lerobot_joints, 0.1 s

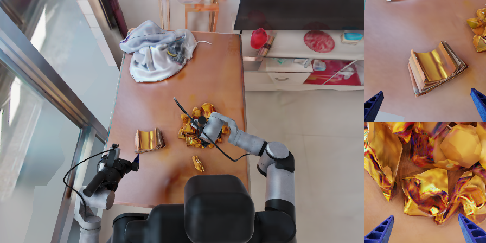R joints -72 -32 64 -79 -57 81 -80, 457 -91 87, 23 1 -97, 77 -61 18, 77. L joints 24 36 26 -142 57 59 96, 342 312 217, 78 -23 -58, -27 -96 3, 103. Camera 47 46 1258, 39 1 -92, -2 -100 -2
{"right_j1.pos": -71.8, "right_j2.pos": -32.1, "right_j3.pos": 64.3, "right_j4.pos": -79.1, "right_j5.pos": -57.2, "right_j6.pos": 80.6, "right_j7.pos": -80.3, "right_grip.pos": 74, "left_j1.pos": 24.5, "left_j2.pos": 36.0, "left_j3.pos": 26.2, "left_j4.pos": -142.1, "left_j5.pos": 56.6, "left_j6.pos": 58.9, "left_j7.pos": 95.9, "left_grip.pos": 100}

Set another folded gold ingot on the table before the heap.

{"right_j1.pos": -70.7, "right_j2.pos": -30.2, "right_j3.pos": 65.3, "right_j4.pos": -74.7, "right_j5.pos": -56.1, "right_j6.pos": 77.8, "right_j7.pos": -81.9, "right_grip.pos": 75, "left_j1.pos": 24.5, "left_j2.pos": 36.0, "left_j3.pos": 26.2, "left_j4.pos": -142.1, "left_j5.pos": 56.6, "left_j6.pos": 58.9, "left_j7.pos": 95.9, "left_grip.pos": 100}
